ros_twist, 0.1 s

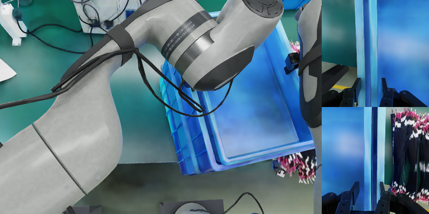R 438 -493 515, 1 1 -100, 18 -98 0, 39. L 391 -221 512, 2 1 -100, 18 -98 -1, 40. Camera 142 -46 1167, 28 -10 -96, -4 -100 9

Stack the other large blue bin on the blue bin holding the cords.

right_twist: {linear: {x: 0.000, y: 0.000, z: 0.000}, angular: {x: 0.00, y: 0.00, z: 0.00}}
right_gripper: {position: 0.040}
left_twist: {linear: {x: 0.000, y: 0.000, z: 0.000}, angular: {x: 0.00, y: 0.00, z: 0.00}}
left_gripper: {position: 0.040}
